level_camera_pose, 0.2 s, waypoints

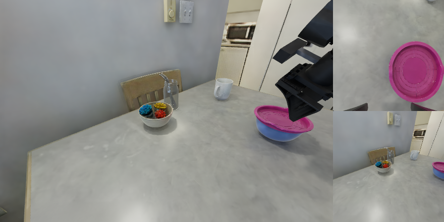R 368 197 311, -8 89 45, 81 -20 55, 74. Camera 374, -1 52 85, 100 2 0
R592549328492589545581480555074

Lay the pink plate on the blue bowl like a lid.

R592545329491587549582478552073
